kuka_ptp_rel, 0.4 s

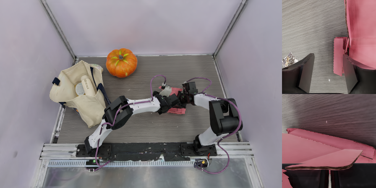R joints 8 91 40 -12 -21 32, 286 -188 17, 37 41 -84, -22 -84 -50, 0. L joints -63 129 97 -39 -44 -37, 299 -67 39, 72 10 -68, -19 -92 -34, 56. Camera -168 12 962, 50 1 -87, -1 -100 -2

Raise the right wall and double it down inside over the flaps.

R: PTP_REL {A1 -0.01, A2 0.01, A3 0.07, A4 -0.06, A5 0.00, A6 -0.01}
L: PTP_REL {A1 0.52, A2 -1.37, A3 -1.70, A4 0.81, A5 0.18, A6 0.68}
L: GRIP(56.2)
